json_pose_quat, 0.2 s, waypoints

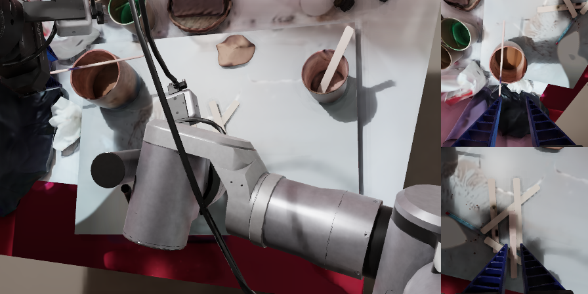R 258 7 39, 26 9 -96, 31 -95 0, 21. L 371 220 162, 0 0 -100, -97 -26 0, 40. Camera 136 -204 859, 17 25 -95, 4 -97 -25
{"right": {"position": [0.258, 0.007, 0.039], "rotation": [0.024, -0.977, -0.157, -0.139], "gripper": 0.021}, "left": {"position": [0.371, 0.220, 0.162], "rotation": [0.002, 0.794, -0.608, 0.001], "gripper": 0.040}}

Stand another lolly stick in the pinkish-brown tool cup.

{"right": {"position": [0.256, 0.007, 0.023], "rotation": [0.024, -0.978, -0.158, -0.138]}, "left": {"rotation": [0.001, 0.793, -0.609, 0.000]}}
